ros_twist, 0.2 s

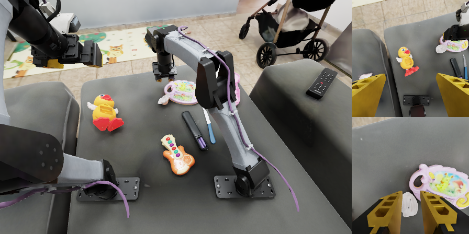R 462 49 89, 28 4 -96, 9 -100 -1, 30. L 274 280 307, 47 1 -88, 3 -100 1, 93. Camera -102 14 570, 58 -2 -81, -2 -100 1

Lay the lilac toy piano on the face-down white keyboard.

right_twist: {linear: {x: -0.001, y: 0.002, z: -0.003}, angular: {x: 0.00, y: 0.00, z: 0.00}}
right_gripper: {position: 0.030}
left_twist: {linear: {x: 0.000, y: 0.000, z: 0.000}, angular: {x: 0.00, y: 0.00, z: 0.00}}
left_gripper: {position: 0.093}
